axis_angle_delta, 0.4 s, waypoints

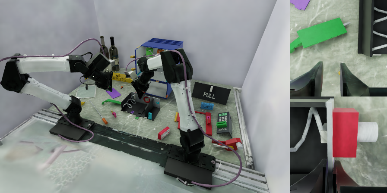R 309 55 56, 4 50 -87, 100 -8 0, 4. L 191 191 152, 73 -7 -68, -6 -100 4, 17. Camera -447 -266 627, 77 29 -58, 35 -94 0

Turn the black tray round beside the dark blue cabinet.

right position: 0.4 -1.3 1.3; rotation: 0.01 0.02 -1.00 10.8; gripper: 0.0
left position: 0.0 0.0 0.0; rotation: 0.03 0.85 -0.52 0.1; gripper: 1.7
